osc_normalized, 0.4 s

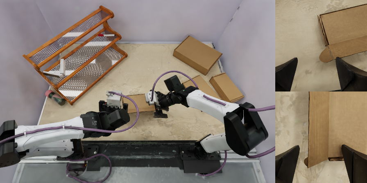R 213 -76 74, -5 74 -67, 99 14 8, 84. L 179 114 121, 79 -11 -61, -13 -99 1, 76. Camera -114 13 861, 48 -1 -88, 0 -100 1

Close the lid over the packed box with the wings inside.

[0.005, -0.003, 0.002, 0.005, 0.002, 0.000, -0.93, 0.007, 0.007, 0.003, 0.000, -0.003, -0.004, -0.75]
